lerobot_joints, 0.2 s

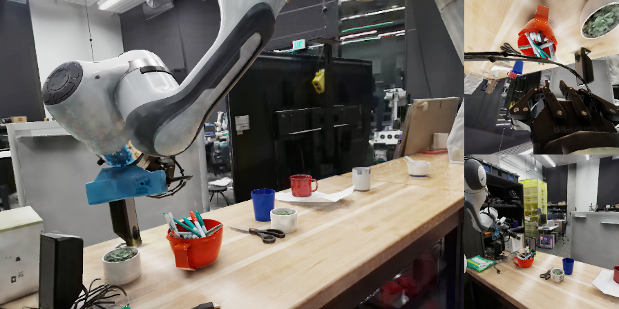R joints 30 20 9 -107 -64 110 114, 607 237 210, 51 -62 -60, 71 69 -12, 34. Camera -28 543 349, 76 -63 -12, -64 -76 -6
{"j1.pos": 29.8, "j2.pos": 20.3, "j3.pos": 9.4, "j4.pos": -106.6, "j5.pos": -64.5, "j6.pos": 109.6, "j7.pos": 114.4, "grip.pos": 38}

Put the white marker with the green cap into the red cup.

{"j1.pos": 29.5, "j2.pos": 18.7, "j3.pos": 9.4, "j4.pos": -108.4, "j5.pos": -64.5, "j6.pos": 110.2, "j7.pos": 113.2, "grip.pos": 39}
